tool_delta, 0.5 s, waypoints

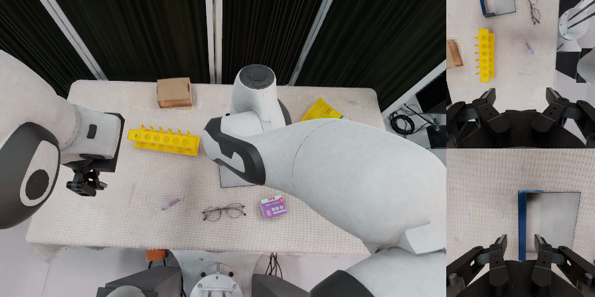R 71 751 314, -1 100 1, 9 1 -100, 47. L -233 523 160, 1 100 3, -6 4 -100, 85. Camera 834, 2 94 35, 100 -2 0

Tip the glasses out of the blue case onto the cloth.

R474588405499501501538
